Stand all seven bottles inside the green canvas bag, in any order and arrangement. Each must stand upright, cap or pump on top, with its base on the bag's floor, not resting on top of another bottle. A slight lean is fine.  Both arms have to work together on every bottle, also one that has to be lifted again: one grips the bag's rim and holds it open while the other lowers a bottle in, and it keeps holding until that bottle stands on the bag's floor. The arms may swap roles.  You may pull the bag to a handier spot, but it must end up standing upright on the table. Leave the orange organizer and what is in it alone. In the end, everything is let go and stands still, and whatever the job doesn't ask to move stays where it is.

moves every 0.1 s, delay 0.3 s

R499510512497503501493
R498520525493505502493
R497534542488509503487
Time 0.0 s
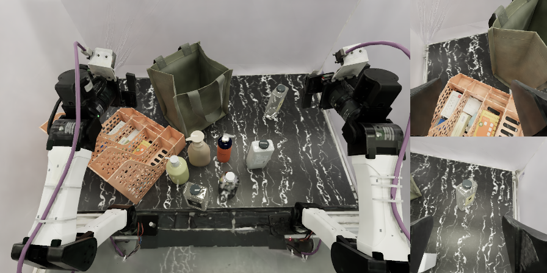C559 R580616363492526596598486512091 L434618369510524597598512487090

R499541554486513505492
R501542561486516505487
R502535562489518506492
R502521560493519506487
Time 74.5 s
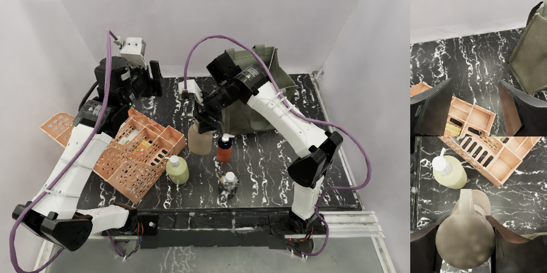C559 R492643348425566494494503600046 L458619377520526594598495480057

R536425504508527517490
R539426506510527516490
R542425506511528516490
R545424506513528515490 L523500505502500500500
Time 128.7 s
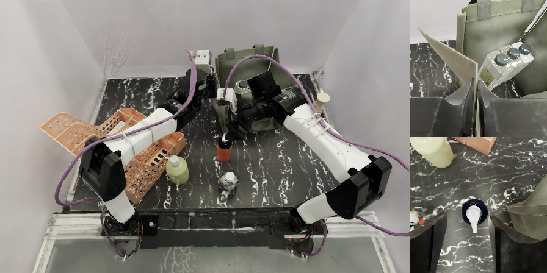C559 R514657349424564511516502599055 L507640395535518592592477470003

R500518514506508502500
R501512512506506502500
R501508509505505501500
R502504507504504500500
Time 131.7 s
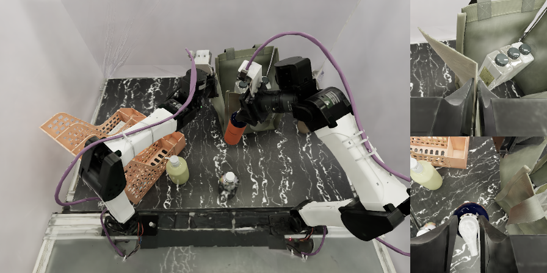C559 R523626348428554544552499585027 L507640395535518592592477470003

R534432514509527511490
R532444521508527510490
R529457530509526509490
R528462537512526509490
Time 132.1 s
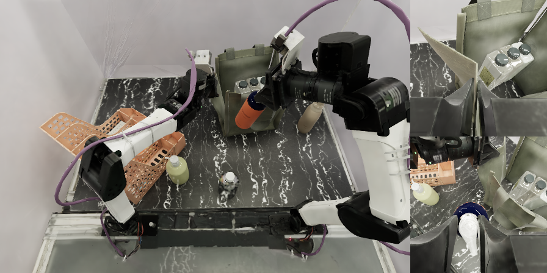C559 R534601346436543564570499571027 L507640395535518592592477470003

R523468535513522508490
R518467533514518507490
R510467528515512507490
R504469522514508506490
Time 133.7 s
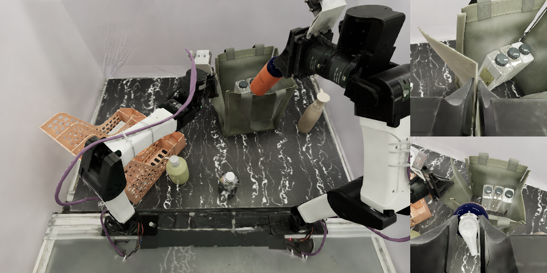C559 R545587360461529587591501541027 L507640395535518592592477470003

R500503499
R500503499
R500503499
R500503499
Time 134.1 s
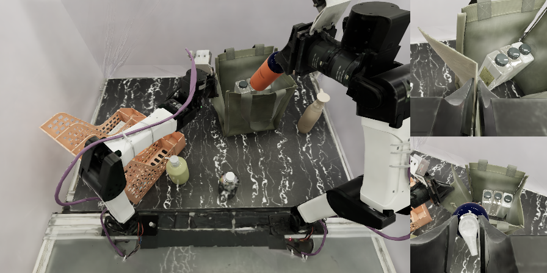C559 R545585360460526588591500541027 L507640395535518592592477470003

R500503499
R500503499
R500503499
R500503499
R500503499
R500502499
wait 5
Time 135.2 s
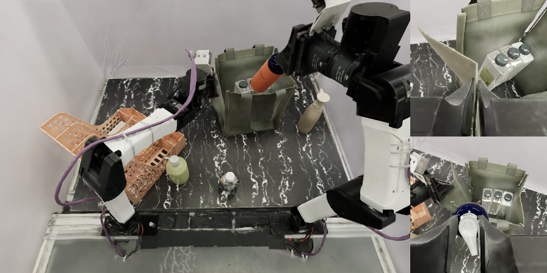C559 R545586360461527588591500541027 L507640395535518592592477470003

R494503513
R488506525
R479511543
R473513557
R471519563501500501490
R472523562500500500490
R476527558499500500490
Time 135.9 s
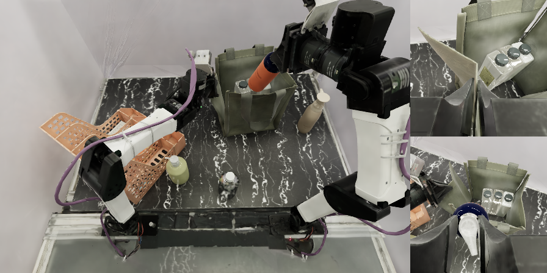C559 R543589367461530587591500540027 L507640395535518592592477470003

R478529555498500500490
R480532551498500499490
R481533548498500499490
R481533544498499500490
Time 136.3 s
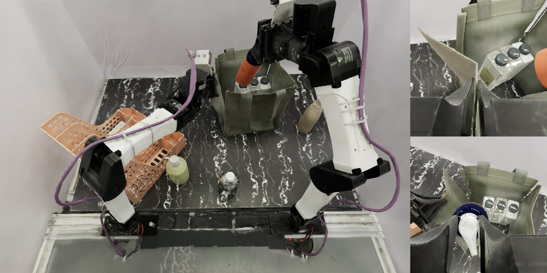C559 R534600385462535585591500540027 L507640395535518592592477470003

R482534542498499499490
R484538537496499499490
R485542533494499498490
R488546527492499497490
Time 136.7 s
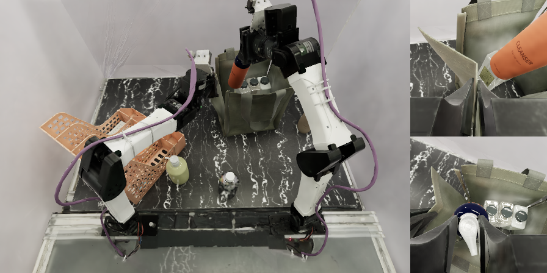C559 R528616400464544582591500540027 L507640395535518592592477470003

R489548523491499496490
R492552516492499497490
R494555511493499497490
R498554505495499498490
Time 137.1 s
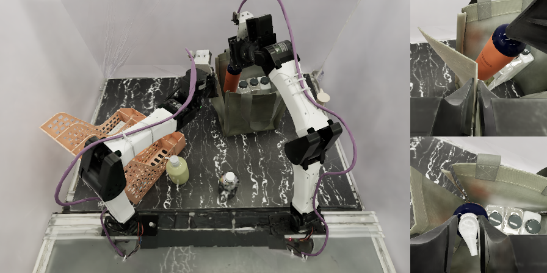C559 R523634411466554577592500540027 L507640395535518592592477470003

R500548503
R502530503
R503510503506499503490
R503492505509499504490
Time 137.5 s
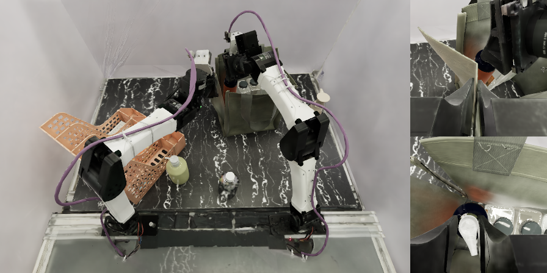C559 R522657415469565570592500540027 L507640395535518592592477470003

R503489506509499504490
R504500502506499503490
R504507500504499502490
R504505497
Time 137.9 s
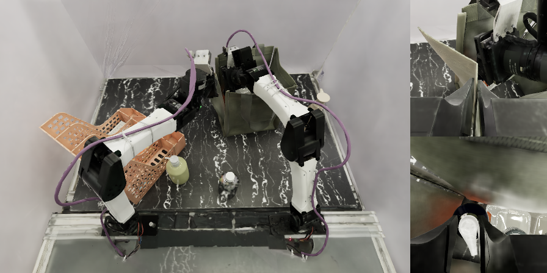C559 R521670417469565569592500540027 L507640395535518592592477470003

R504505497
R505505496
R505505495
R505506494
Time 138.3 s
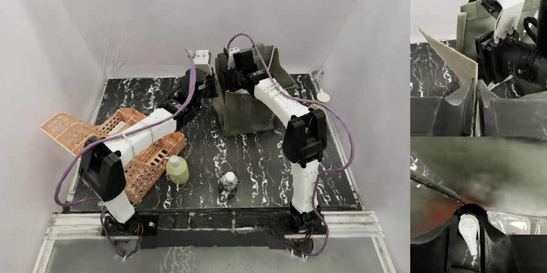C559 R521670418468561573592500540027 L507640395535518592592476470003

R506506494
R505506494
R505506494497499499490
R504506495497500498490
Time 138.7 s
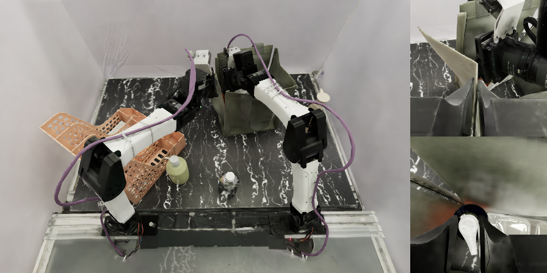C559 R521670418467559574592500540027 L507640395535518592592476470003

R503506495497500498490
R503505495497500498490
R503505496497500498490
R503505496497500498490
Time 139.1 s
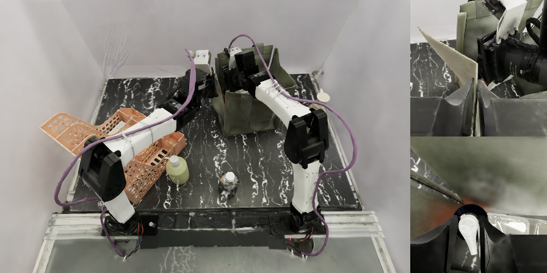C559 R521670418466559573591501541027 L507640395535518592592476470003

R503505496497500498490
R503505496497500498490
R503505496497500498490
R503505496
R503505497
R502504497
R502504498
R502504498
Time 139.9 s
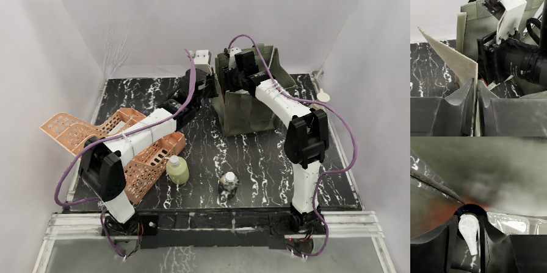C559 R522670418466559573591501541027 L507640395535518592592476470003

R502504499
R501504500
R501504500
R501503500
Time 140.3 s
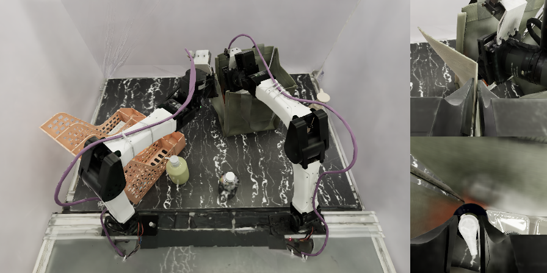C559 R522670417467560572591501542027 L507640395535518592592476470003

R501503500
R501503500
R501503500
R501503501
R501503501
R501503500
R501503501
R500503500500501500514
R500502500500501500512
R501503500500501500511
R499500503
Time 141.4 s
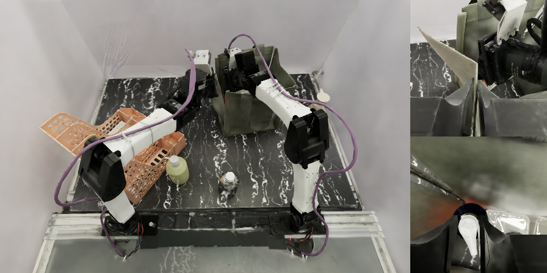C559 R522670417467561572591501542027 L507640395535518592592476470003

R498500503
R499499503
R499488503
R499476502
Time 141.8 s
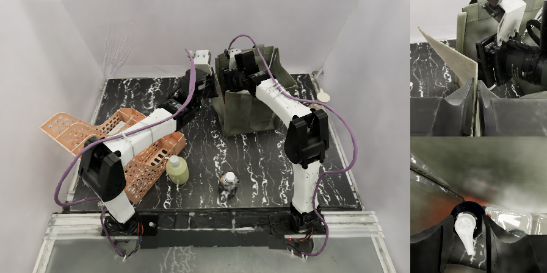C559 R522671416467562571591500541038 L507640395535518592592476470003

R500465502
R500454503503500501500
R504445500505500503500
R508442494506499504500
R518440479507500504500 L509500502500500504498
R526430466509501505500 L518499504499500507498
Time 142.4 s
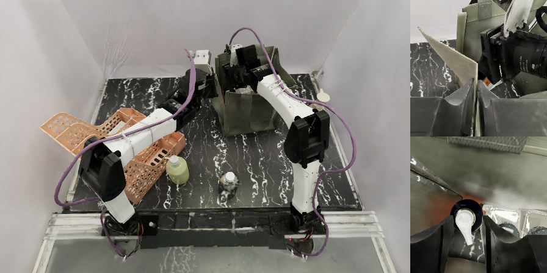C559 R524665416470563571592500540038 L507640395535518592592476470003

R530417453511503506500 L526498506498500510498
R532412447512505506500 L528498509498499512498
R526426451510505505506 L528499509498499512498
R520448456506504504506 L528500509498499512498
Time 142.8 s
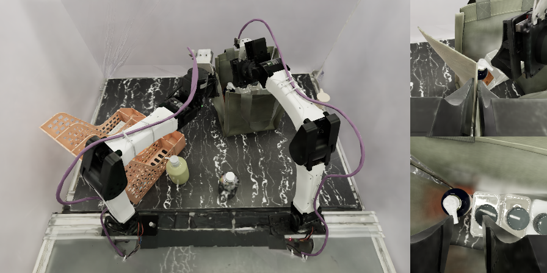C559 R533656411473564572593499536038 L509640395534520592593479470003

R513467460503503504510 L519501507499500508528
R509476461501502504506 L511501504500500504528
R503477458501500504510 L504488502501500501523
R498472455503499505506 L505473502
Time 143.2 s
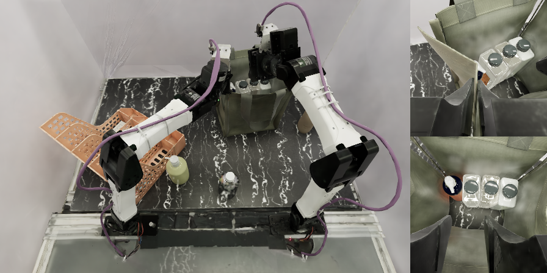C559 R543634397476556580595498530044 L518640397531527591595490470004

R487474454504495505506 L503452501507501499500
R477478454504493505500 L501431500514501496500
R465484457503489505500 L484418491520499493510
R460489460502487505500 L469412483523496492510
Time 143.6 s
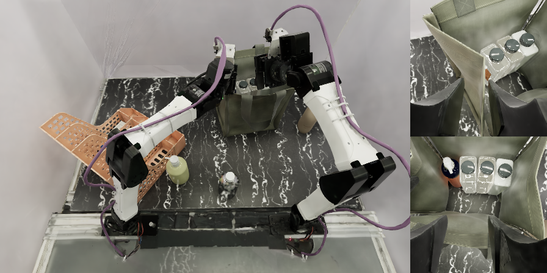C559 R548632386479558579596497528054 L518642397528534590596493472030

R449495459501484504500 L449416475522495492516
R439499455501481504500 L439415472522495490510
R430503453501478505500 L433423475520496489516
R428506454501478505500 L429435482517496490510
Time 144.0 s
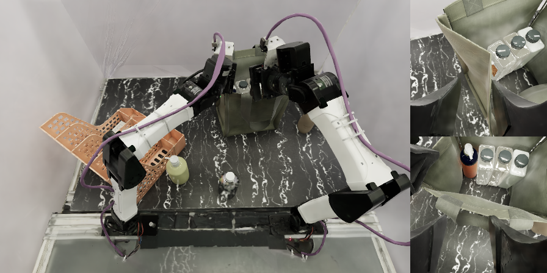C559 R540630373471558576593497537056 L513637393525534590596498474040

R428507460501479506500 L429448487514497492507
R426506463502479507500 L435457487512500494500
R425508466502479508500 L438463485509502496500
R423513467500479507500 L439466483508504497500
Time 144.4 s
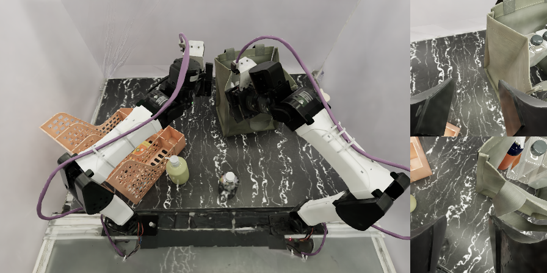C559 R522637358457563565582496557056 L490627383519529594598497481057

R422518468499479506500 L444467484508505497500
R420519466498478506500 L449470484508506498500
R422518465498478506500 L464471488508508499500
R424516464498478506500 L475471492509509500500
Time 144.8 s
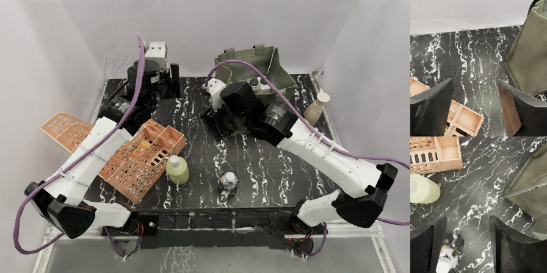C559 R503644346446565554568496574056 L466625378513531594599496488057

R434509468499480507500 L487471496510509500500
R442501472499482508500 L493471498511509500500
R453489479501486510500 L500469500513508500500
R459481483501488511500 L504466502514507500500
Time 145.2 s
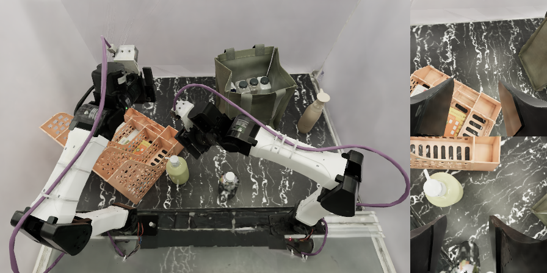C559 R485657337441570540553496584056 L450625374512535593599494490057

R467476487502490511500 L506464504515506500500
R472475489501492511500 L505463505516505500500
R476476491501493511500 L505462506516505500500
R477477491501494510500 L505462506516505500500
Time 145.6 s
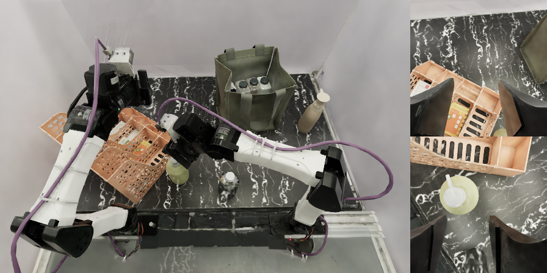C559 R477663332439572534545497589056 L448627372514538591599493487057

R478477491501494510500 L504463506516504499500
R478477491501494510500 L503465507515503499500
R481480492501494509500 L502469508513501498500
R487486495500496507500 L502475508510500498500
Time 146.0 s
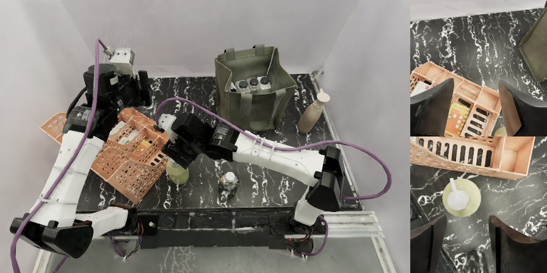C559 R475662332438571533544497590056 L448626371517537591599495484057

R494494498500498503500 L501481508508500498500
R498499499 L501485506506500498500
L500491504504499499500
L500496502
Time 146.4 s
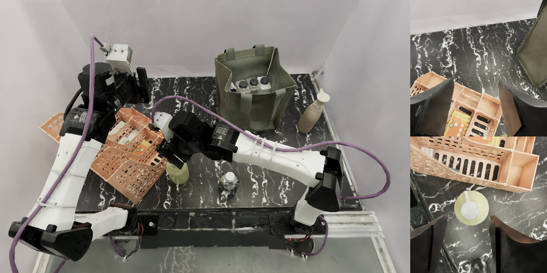C559 R470657330431566530540500592056 L449621372519530594598496482057

R501502501
R501501501 L500502500
L500503500
L501504500
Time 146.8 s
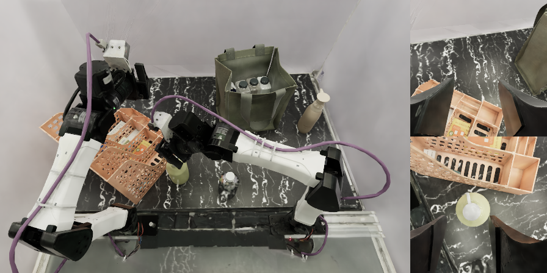C559 R470657329430565530539500592056 L449617373519524595598496481057

L500504500
R502501500 L500504500
R502501500 L499504501
R502501500 L499504500
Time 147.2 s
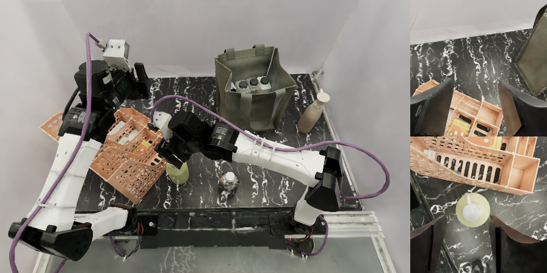C559 R469657330430565530539500592056 L449617373519524595598496482057

R502501500 L500503500
R502501500 L500503500
R502501500 L500502499
R502501499 L500502499
R501501500 L500502499
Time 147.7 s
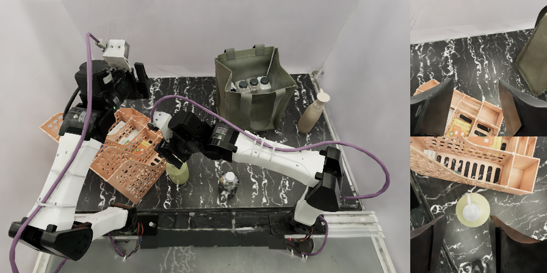C559 R469657330430565530539500592056 L449617374518524595598496482057

R498514502499500498500 L500502499
R495526505498501496500 L500502499
R494539505498501495500
R493548505498501495500
R496547503
